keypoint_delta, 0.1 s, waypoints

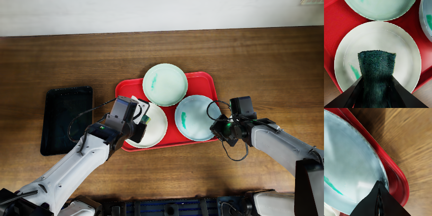R 194 771 207, -29 93 23, 72 37 -59, 0. L -89 709 215, 23 89 40, 90 -4 -43, 34. Camera 790, -1 93 36, 100 1 0

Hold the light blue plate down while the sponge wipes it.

R499500501502500498502500498 L532491511500496503525492504
